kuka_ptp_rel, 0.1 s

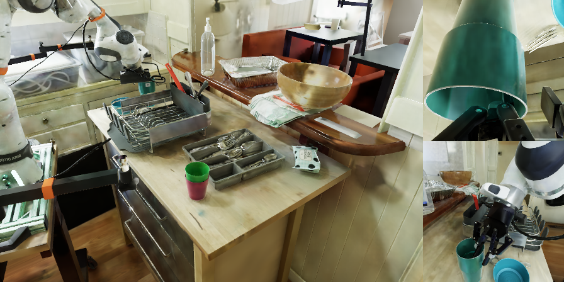R joints 22 18 16 -122 64 161 -101, 513 427 127, 16 60 -78, -98 20 -5, 29. Camera 314 -1074 684, 32 79 -52, 93 -37 1

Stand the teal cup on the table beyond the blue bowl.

PTP_REL {A1 0.09, A2 -0.47, A3 -0.09, A4 -0.20, A5 -0.28, A6 -0.19, A7 0.38}
GRIP(28.0)
